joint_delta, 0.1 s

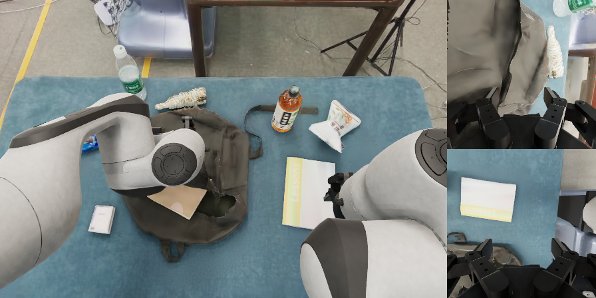R joints 1 -40 0 -154 0 113 46, 328 -245 304, -2 -1 -100, -100 -1 2, 85. L joints 5 14 -22 -131 70 165 145, 570 48 155, 52 2 -86, 86 -1 52, 65. Camera 243 -37 876, 39 0 -92, -1 -100 0

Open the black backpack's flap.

L493596499593493490534501
